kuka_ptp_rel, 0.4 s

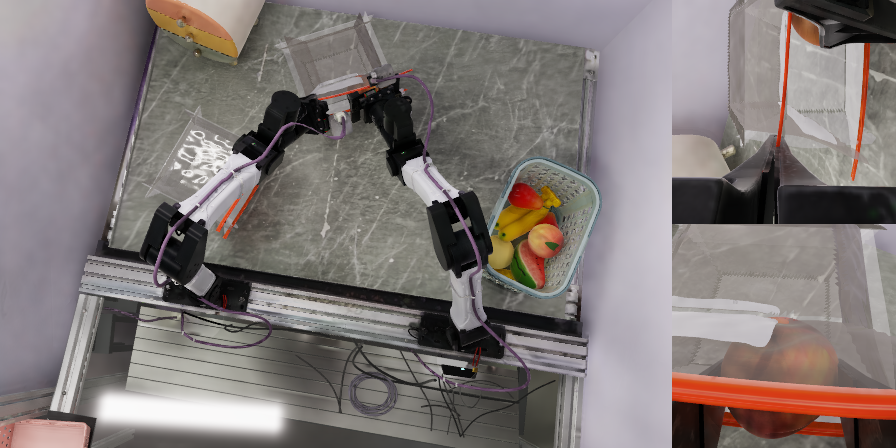R joints 30 126 81 31 -5 0, 528 16 108, 80 55 -24, 57 -82 -2, 72. L joints -23 94 65 1 6 56, 456 119 181, 76 -45 -46, -63 -34 -70, 2. Camera -52 -11 1371, 19 3 -98, 17 -99 0

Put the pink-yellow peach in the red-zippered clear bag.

R: PTP_REL {A1 -0.01, A2 0.19, A3 0.07, A4 0.10, A5 -0.06, A6 -0.01}
R: GRIP(64.4)
L: PTP_REL {A1 0.03, A2 0.03, A3 0.02, A4 -0.25, A5 0.07, A6 0.11}
L: GRIP(0.0)
